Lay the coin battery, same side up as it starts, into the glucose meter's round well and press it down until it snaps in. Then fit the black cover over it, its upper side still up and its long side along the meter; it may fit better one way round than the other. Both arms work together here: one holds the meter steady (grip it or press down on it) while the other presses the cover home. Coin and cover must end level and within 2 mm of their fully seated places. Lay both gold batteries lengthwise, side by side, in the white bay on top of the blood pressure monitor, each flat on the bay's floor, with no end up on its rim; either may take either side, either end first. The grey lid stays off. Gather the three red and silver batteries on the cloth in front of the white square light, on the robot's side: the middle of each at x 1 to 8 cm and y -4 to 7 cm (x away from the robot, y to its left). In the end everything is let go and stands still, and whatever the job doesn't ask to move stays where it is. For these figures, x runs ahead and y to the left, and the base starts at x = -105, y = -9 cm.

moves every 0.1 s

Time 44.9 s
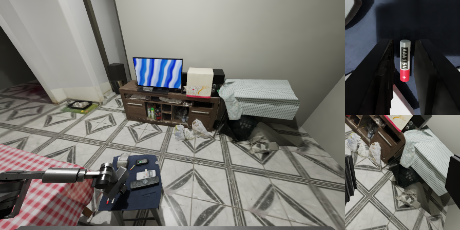C535 R628515319499547588577443531072e676527272 L419703330496600507462505408015e361602298 E500536

L500502500
L500501499
L500501500
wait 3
L500503499
L499505499501500500500
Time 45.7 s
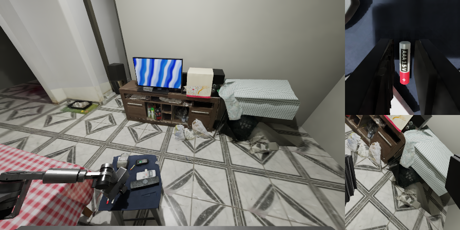C535 R628515319499547588577443531072e676527272 L419704330496600507462505408015e361602298 E500536

L499506499
L499508500
L500508501
L500508500
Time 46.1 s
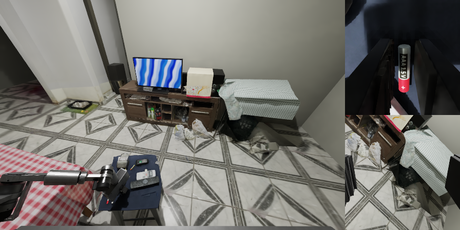C535 R628515319499547588577443531072e676527272 L418707330496600508462506408015e362603297 E500536

L500505500
L499503500
L500503500
L500503500
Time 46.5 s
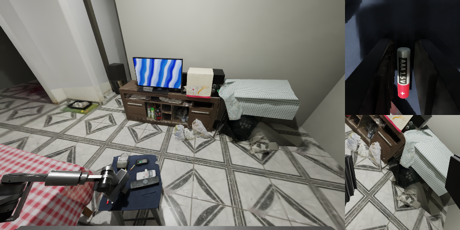C535 R628515319499547588577443531072e676527272 L418709330496600508462506408015e362604297 E500536

hold
hold
L500500500500500500492
L500500500500500500492
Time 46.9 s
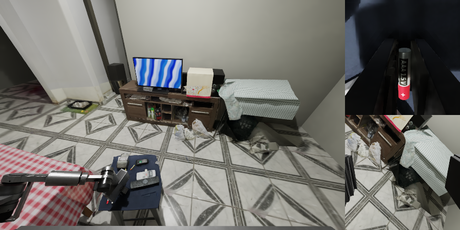C535 R628515319499547588577443531072e676527272 L418709330496600508462506408009e362604297 E500536

hold
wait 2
L501495500
L501490500
L501488501
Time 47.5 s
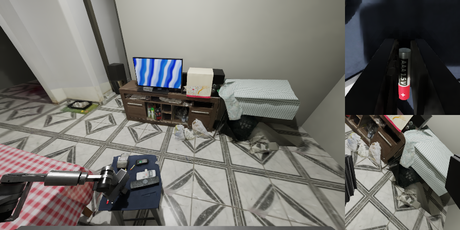C535 R628515319499547588577443531072e676527272 L418707329495600507461505408009e362603297 E500536

L500488502
L500489501
L500490500
L501490500
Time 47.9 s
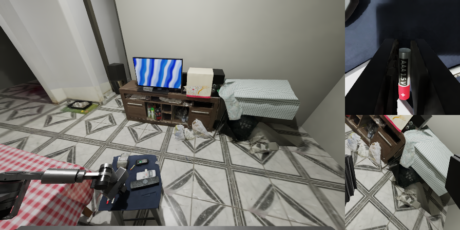C535 R628515319499547588577443531072e676527272 L418702329495600507461505408009e360602298 E500536

L501490500
L500494500
hold
hold
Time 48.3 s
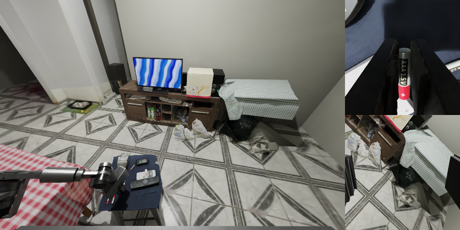C535 R628515319499547588577443531072e676527272 L418700329495600508461505408009e359601298 E500536

hold
L500501500500501500500e500500500
L500501498500505500500e499500499
L498502496499511501500e498500498
L497504495499516501500e498500498
L497505493499519502500e497500497
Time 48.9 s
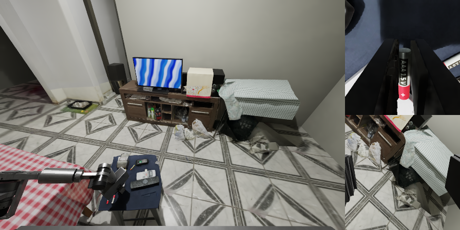C535 R628515319499547588577443531072e676527272 L418701328496600508445504417009e359601298 E500536

L495506491499522502500e497500497
L496506490499525502500e496500496
L495506489498526503500e496500496
L496507488498526502500e496500496
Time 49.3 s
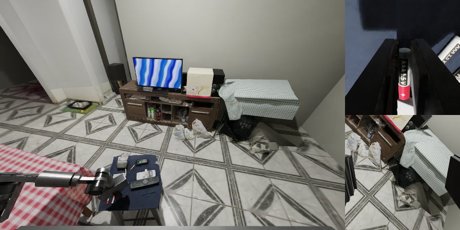C535 R628515319499547588577443531072e676527272 L416703324495600508417500445009e357601296 E500536

L495506488499525501500e495500495
L495506489498524502500e496500496
L496506490498523502500e498500497
L497504491499520501500e497500497
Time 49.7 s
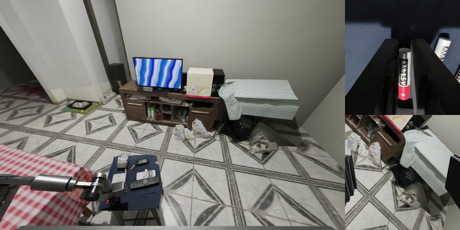C535 R628515319499547588577443531072e676527272 L415705320496600507403498475009e356601295 E500536

L496504492499517501500e497500497
L498503494499512501500e499500498
L499502496499507501500e500500499
L500501498e500500500
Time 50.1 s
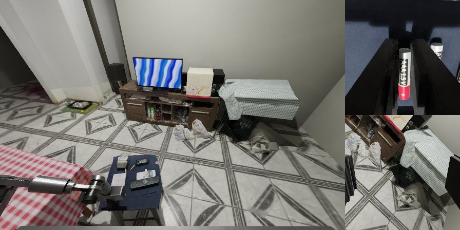C535 R628515319499547588577443531072e676527272 L414706317496600507400496494009e355601294 E500536

hold
hold
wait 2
L500504500
L500507500
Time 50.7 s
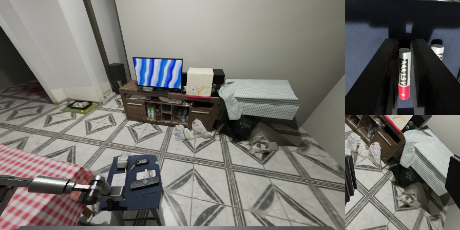C535 R628515319499547588577443531072e676527272 L414707317496600507400496494009e355601294 E500536

L500505500
L500503499
L499502500
L500503500
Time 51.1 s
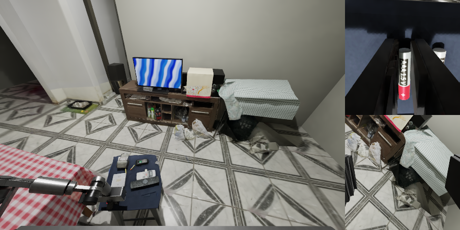C535 R628515319499547588577443531072e676527272 L414709317496600507400496494009e355601293 E500536

hold
hold
L499500500500500500507
L500500500500500500507
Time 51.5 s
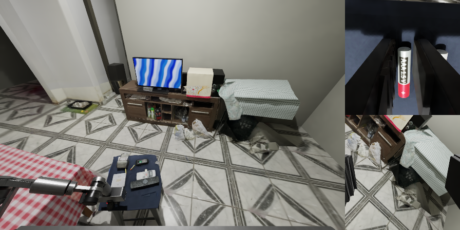C535 R628515319499547588577443531072e676527272 L414709317496600507400496494014e356601293 E500536

hold
hold
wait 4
L500494500
L500488501
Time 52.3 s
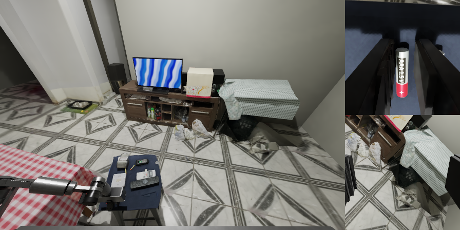C535 R628515319499547588577443531072e676527272 L413708317495600506400495495015e355601293 E500536

L501491502
L500491501500500500508
L500488500500500500508
L501488500
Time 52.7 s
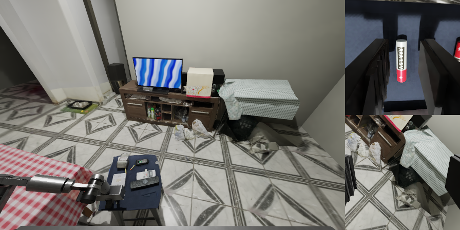C535 R628515319499547588577443531072e676527272 L413703317495600506400495495023e354599294 E500536

L501487501
L501487501
L500487501
L500493500
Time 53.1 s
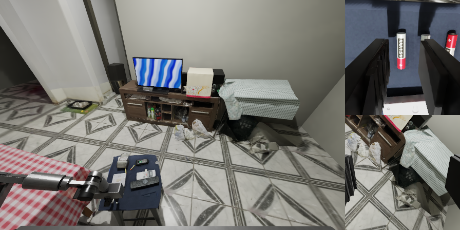C535 R628515319499547588577443531072e676527272 L414698317495600506400496495023e352598295 E500536

hold
hold
hold
L501500501500499500500e500500500
L500500504501496500500e501501500
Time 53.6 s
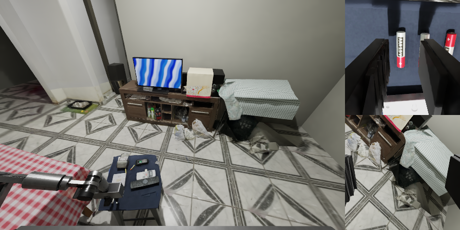C535 R628515319499547588577443531072e676527272 L413698317495600507400496493023e352598295 E500536

L500501508502493500500e502501501
L501501512501489500500e504501503
L501500515502486499500e505501504
L502500519503483499500e505501505
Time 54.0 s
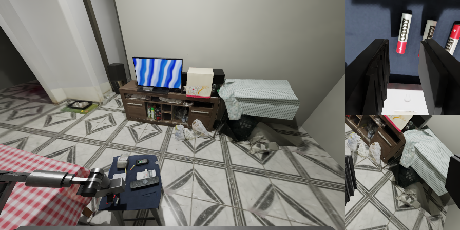C535 R628515319499547588577443531072e676527272 L414698323494599508403497474023e354598296 E500536

L502501521502480499500e508503506
L503500523503478499500e509503506
L502499525503476499500e510503507
L503499526503474498500e510502507
